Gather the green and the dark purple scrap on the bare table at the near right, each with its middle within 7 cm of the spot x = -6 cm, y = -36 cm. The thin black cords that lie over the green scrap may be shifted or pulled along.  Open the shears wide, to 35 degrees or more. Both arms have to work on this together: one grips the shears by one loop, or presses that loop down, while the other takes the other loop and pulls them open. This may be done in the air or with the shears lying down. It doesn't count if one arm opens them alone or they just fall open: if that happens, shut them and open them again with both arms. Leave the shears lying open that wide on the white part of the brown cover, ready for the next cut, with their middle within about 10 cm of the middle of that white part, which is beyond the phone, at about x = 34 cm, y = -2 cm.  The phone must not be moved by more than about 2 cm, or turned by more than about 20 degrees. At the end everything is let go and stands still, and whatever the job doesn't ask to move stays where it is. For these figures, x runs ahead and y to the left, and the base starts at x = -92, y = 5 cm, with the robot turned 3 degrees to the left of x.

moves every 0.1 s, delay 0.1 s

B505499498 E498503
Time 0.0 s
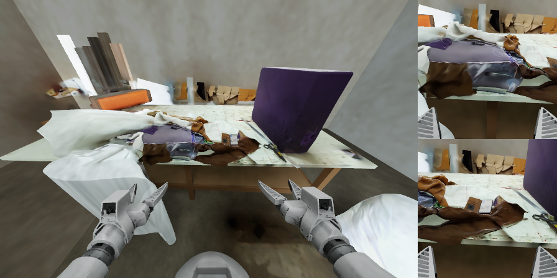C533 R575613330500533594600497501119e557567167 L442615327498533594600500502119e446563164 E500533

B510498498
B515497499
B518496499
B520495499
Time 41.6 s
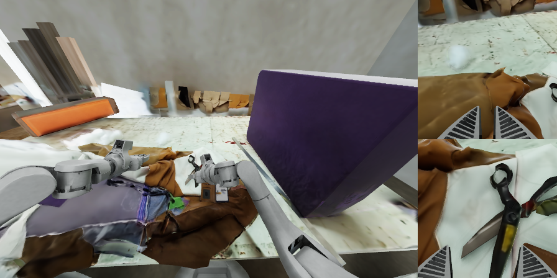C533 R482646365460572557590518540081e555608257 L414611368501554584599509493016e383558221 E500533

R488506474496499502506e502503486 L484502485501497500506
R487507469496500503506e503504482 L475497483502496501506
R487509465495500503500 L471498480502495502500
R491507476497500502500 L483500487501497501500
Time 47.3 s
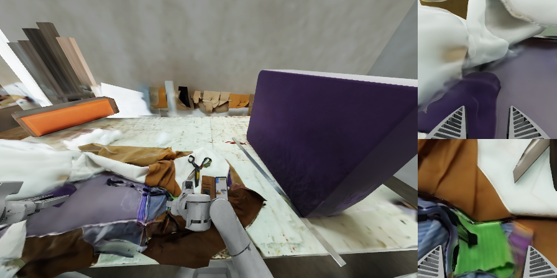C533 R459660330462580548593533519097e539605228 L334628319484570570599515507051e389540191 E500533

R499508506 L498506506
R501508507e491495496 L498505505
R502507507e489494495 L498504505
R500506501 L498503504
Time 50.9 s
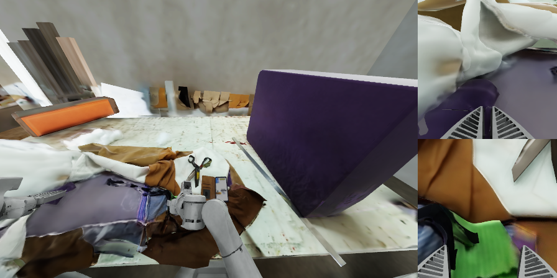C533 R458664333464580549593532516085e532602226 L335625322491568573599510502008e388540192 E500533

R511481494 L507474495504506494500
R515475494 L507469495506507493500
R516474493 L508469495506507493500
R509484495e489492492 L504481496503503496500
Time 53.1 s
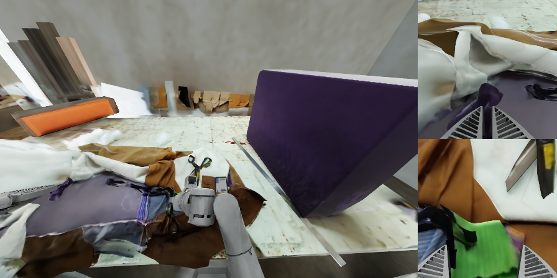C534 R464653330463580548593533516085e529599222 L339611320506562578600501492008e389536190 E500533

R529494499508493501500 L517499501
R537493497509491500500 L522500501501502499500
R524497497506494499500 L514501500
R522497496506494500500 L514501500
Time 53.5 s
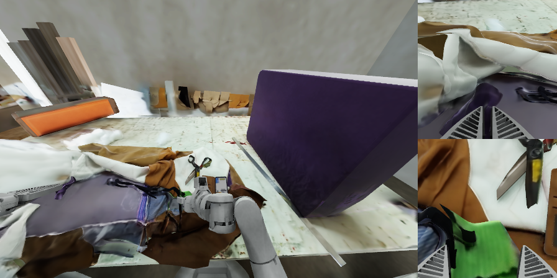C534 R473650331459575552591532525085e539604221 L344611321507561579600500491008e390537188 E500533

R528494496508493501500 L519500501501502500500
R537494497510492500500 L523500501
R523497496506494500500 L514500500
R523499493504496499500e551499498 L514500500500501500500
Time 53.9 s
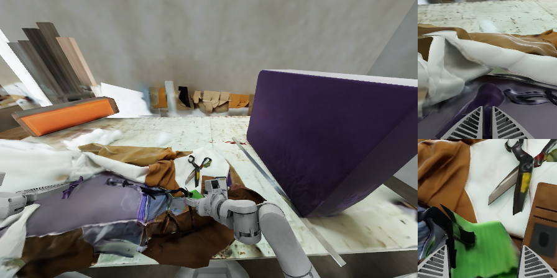C534 R485648330453569556588529538085e562608218 L352610321509560580599500489008e392538185 E500533

R528496492504496500500e559494493 L518500501501502500500
R538498493506496499500 L522500501
R522500492504497500500 L514500501
R523502489501500499500 L514500501501501499500
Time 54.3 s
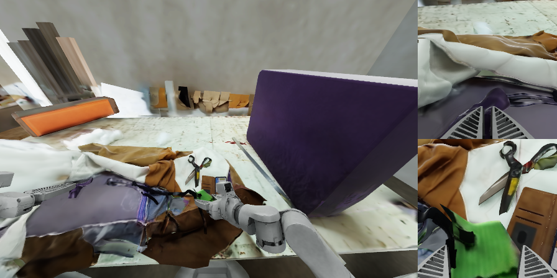C534 R496647328450565558586527544085e581605215 L358610322510559580599501487008e394538183 E500533

R530501488500502499500 L519500501501502499500
R532501484500502499500 L522499501
R518502487 L514500501
R518503487499501499500 L514501500500502500500
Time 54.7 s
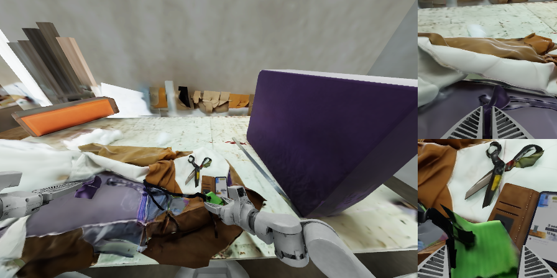C534 R507647326453565560587524542085e590600208 L364610322512558581599500485008e396539181 E500533

R527501487500502499500 L519501500
R531503483500502499500 L522500501501502500500
R519504486 L514500500
R519504486499501499500 L514500501
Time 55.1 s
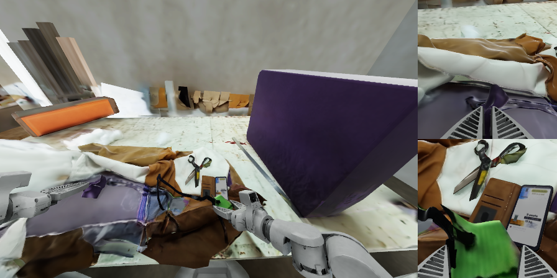C534 R518648321456566561589523540085e598592199 L372610322514558580599500483008e397539179 E500533

R527501487500502499500 L519499502501502500500
R531503483500503499500 L523500501
R518504486 L514500501
R518504485 L515500501501501499500
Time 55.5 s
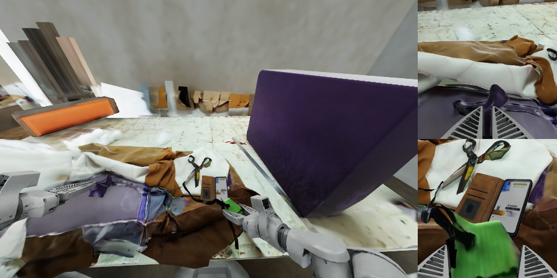C534 R529649317459566563590521538085e602582191 L378610323515557581598500481008e399539178 E500533

R528501487500502499500 L518500501501502499500
R533505482500503499500 L522499501
R519504486 L514498501
R520505486499502500500 L515499501501502500500
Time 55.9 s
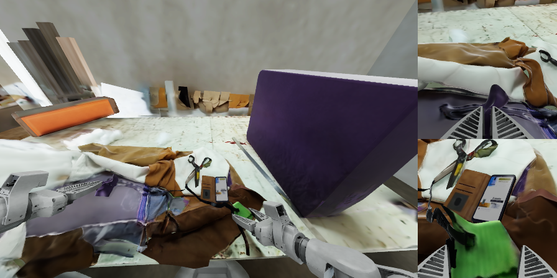C534 R539649313461566564591519536085e604573183 L385609323517556581598500480008e400540177 E500533

R528503488500502499500 L518500501
R533505485499503499500 L521499502502502500500
R520505489 L514500501
R519510490499502499500 L514499501
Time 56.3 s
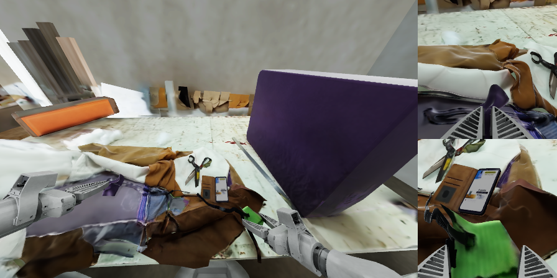C534 R549650308463567565592518534085e604564177 L392609324519555581597499478008e401541176 E500533

R526514491499503498500 L520498502501502501500
R528515491499503498500 L522499501
R523520493498503498500 L523500501501502500500
R521527495496503498500 L527500501501502499500
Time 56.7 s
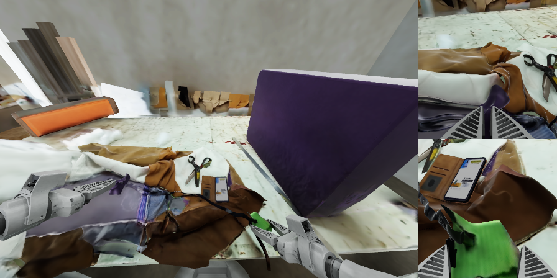C534 R559655305467569565594516531085e603560174 L399609325520554582597500476008e402541175 E500533

R514521498497503498500 L520499502
R512521500498502498500 L520499502501502500500
R511523500498502499500 L522500501
R512521501498502498500 L520499501501502500500
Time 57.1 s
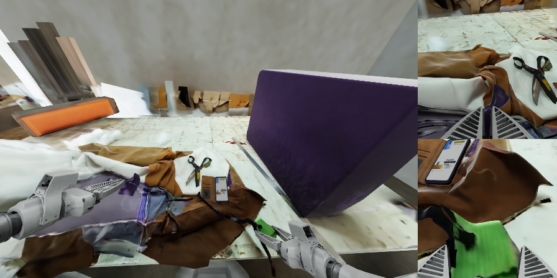C534 R566666302472573562595515526085e603562175 L409609325523553582596499473008e404542174 E500533

R505510504 L511500501
R501505503 L509500501
R500503502 L512499501501501501500
R500502503 L513499501
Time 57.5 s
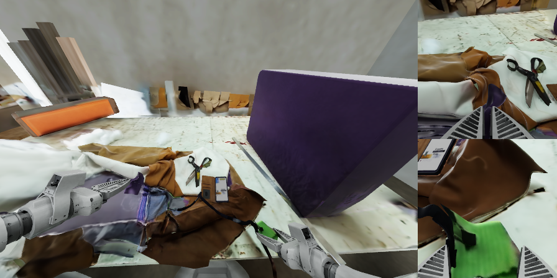C534 R569671302474575561596514524085e602564176 L414608326524552582596499472008e404542174 E500533

R499501504 L510500501501501501500
R498501503 L508500501
R498500503 L506499501
R498499503 L505499501501501500500
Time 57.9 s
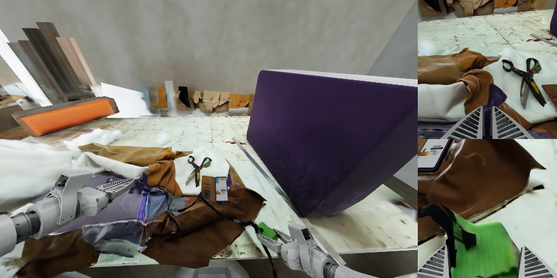C534 R569672301474575561596513524084e602565176 L418608326525552582596500471008e404543173 E500533

R498501504 L503500500
R498503503
R499504503
R499502502
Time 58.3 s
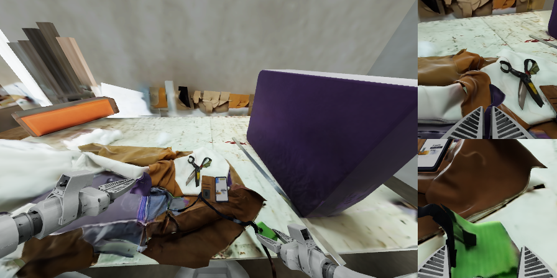C534 R569673302474575561596514524084e602566177 L420608326526551582595500470008e404543173 E500533

R499500503
R498500502
R498500502
R499499502
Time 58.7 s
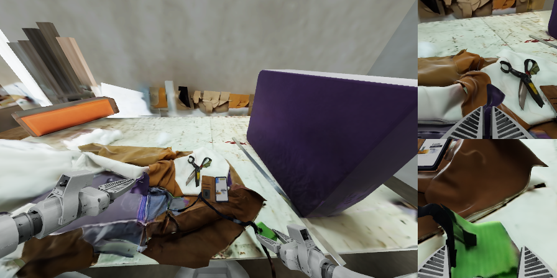C534 R569674302474575561596514524084e602566177 L420608326526551582595500470008e404543173 E500533

R500499502
hold
hold
hold
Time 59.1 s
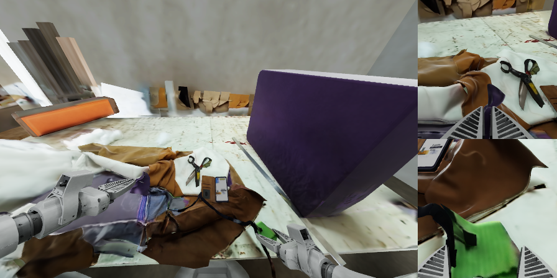C534 R569674302474574561596514524084e602566177 L420608326526551582595500470008e404543173 E500533

hold
hold
hold
hold
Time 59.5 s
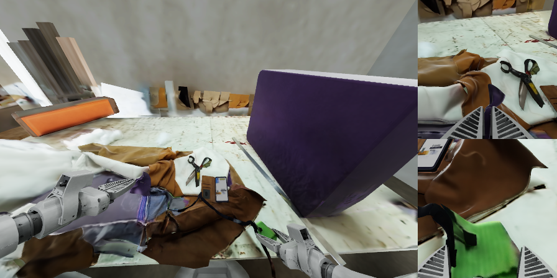C534 R569673302474574562596514524084e602566177 L420608326526551582595500470008e404543173 E500533

hold
hold
hold
hold
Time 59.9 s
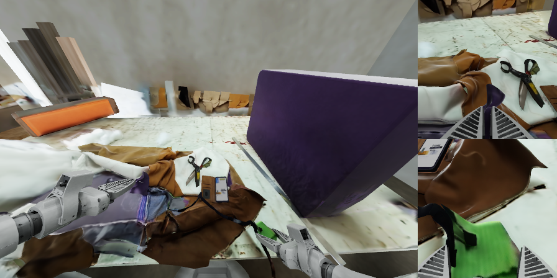C534 R569674302474574562596514524084e602566177 L420608326526551582595500470008e404543173 E500533

hold
hold
hold
hold
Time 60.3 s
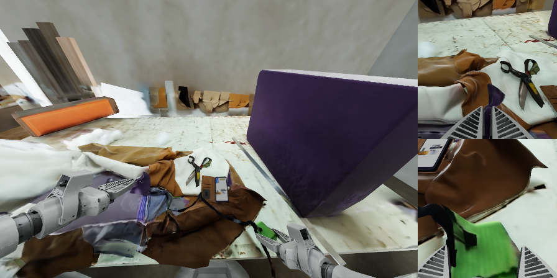C534 R569674302474574562596514524084e602566177 L420608326526551582595500470008e404543173 E500533

hold
hold
hold
hold
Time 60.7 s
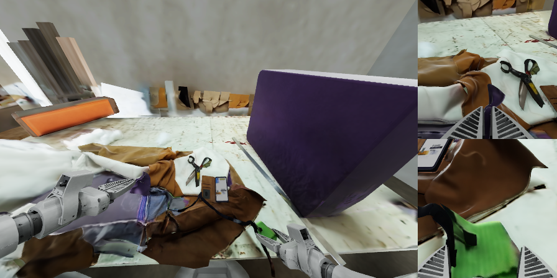C534 R569674302474574562596514524084e602566177 L420608326526551582595500470008e404543173 E500533

hold
hold
hold
hold
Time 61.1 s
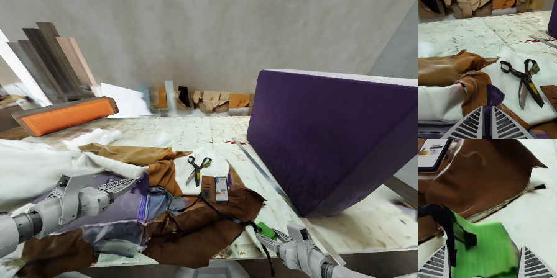C534 R569674302474574562596514524084e602566177 L420608326526551582595500470008e404543173 E500533

hold
hold
hold
hold
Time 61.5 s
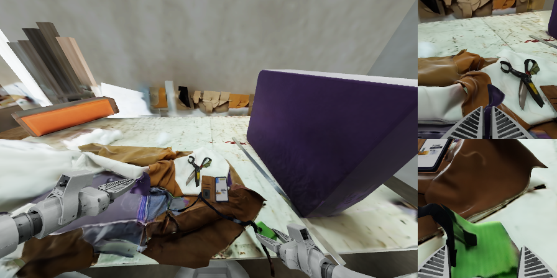C534 R569674302474574562596514524084e602566177 L420608326526551582595500470008e404543173 E500533

hold
hold
hold
hold
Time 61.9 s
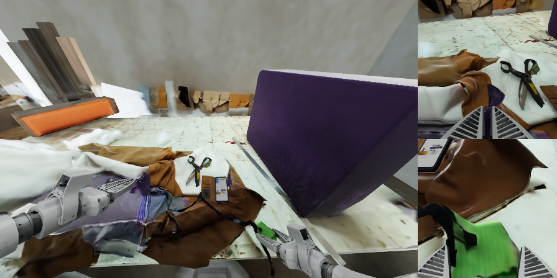C534 R569674302474574562596514524084e602566177 L420608326526551582595500470008e404543173 E500533

hold
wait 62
R500500500500500500520 L515503499499503500500
R500500500500500500520 L530506497499506500500
R500500500500500500513 L528506497499506500500
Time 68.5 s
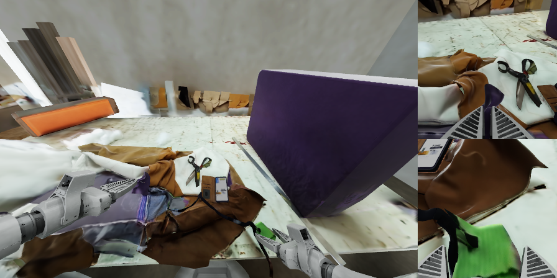C534 R569673302474574562596514524096e602566177 L423609326528551581595500468008e404543174 E500533

L528505498499506500500
L534506497499508500500
L529505497499507500500
R500488497 L529505497499506500500
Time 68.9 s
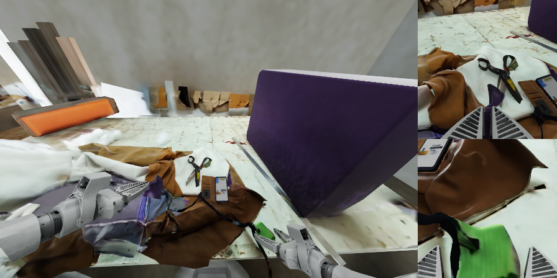C534 R569673302474574562596514524102e602566177 L435612325535553577591499460008e401543176 E500533

R500475493 L534506497499507500500
R499479490 L528505498499506500500
R509483488499502500500 L527505498499506500500
R521479489500503499500 L532506497499507500500
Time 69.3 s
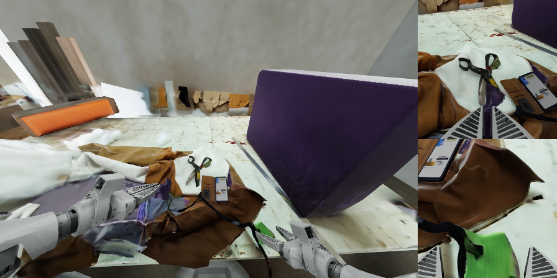C534 R569666302474574562596513525102e602562175 L445614324541553574588497453008e398544179 E500533

R518481489 L528505498499507500500
R521486490501503500495 L525504499499506501500
R529487493502505499495 L526505498499506501500
R536488492502506498495 L529504497500506500500
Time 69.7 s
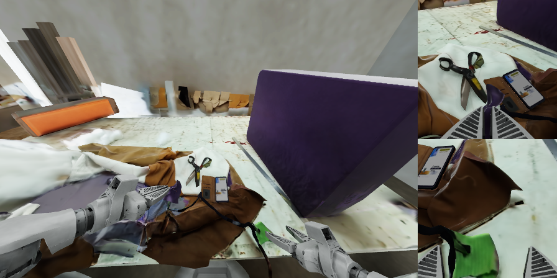C534 R577658300476573564597512522101e601554170 L456616323547555569584496446008e394546185 E500533

R524493493501504499500 L520502498500504500500e490498513
R525493493501504499495 L519502499500504500500e489498516
R531489495502504498495 L526504497499506499500
R536487494502505498500 L529504497499507499500
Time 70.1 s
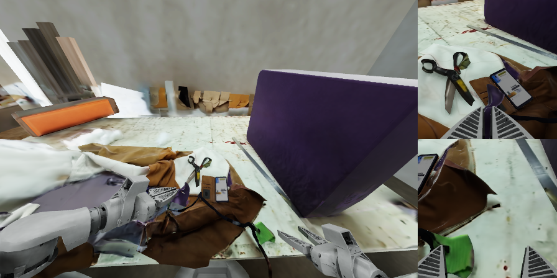C534 R590653298483571568598509516093e597549166 L466618322552555565580496440008e390546191 E500533

R524492494501504499500 L518502500500504500500
R524492494501504499495 L518503499499504501500
R531488495502504499495 L524505497499505500500
R536487494502505498500 L529504497499507500500
